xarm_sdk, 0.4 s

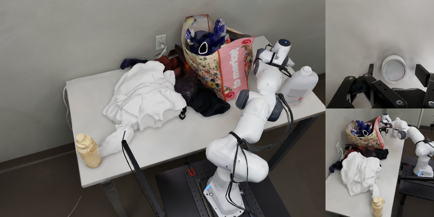R 577 -613 16, 10 -11 -99, -99 -7 -9, 78. Camera -337 422 1329, 55 -18 -81, -31 -95 0
arm.set_servo_cartesian([576.9, -612.8, 16.1, -174.7, -6.6, -86.6])
arm.set_gripper_position(746)

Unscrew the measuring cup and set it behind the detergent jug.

arm.set_servo_cartesian([575.4, -609.5, 83.6, -174.4, -6.3, -86.7])
arm.set_gripper_position(741)
